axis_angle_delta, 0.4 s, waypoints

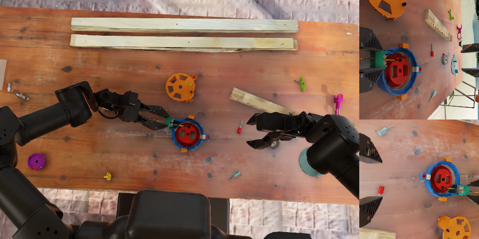R 340 -253 125, 0 42 -91, 100 0 0, 59. L 379 51 49, -9 -83 -55, -99 12 -1, 29. Camera 141 -22 1122, 22 2 -97, 7 -100 0

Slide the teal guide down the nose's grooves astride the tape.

right gripper: 6.0
left position: -0.1 -0.1 -0.7; rotation: 0.51 0.85 0.07 0.1; gripper: 0.0
